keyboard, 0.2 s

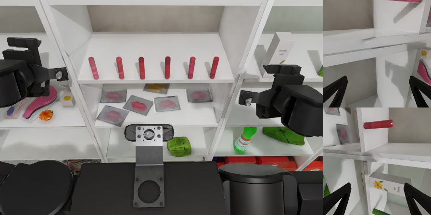R 268 392 417, -10 38 92, 2 -92 39, 84. L -317 377 476, 1 36 93, -2 93 -36, 100. Camera 715, 1 76 65, 100 -1 0

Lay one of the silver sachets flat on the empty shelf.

R> a24 f36 w5 k3 q8 j5 x36 L> x1
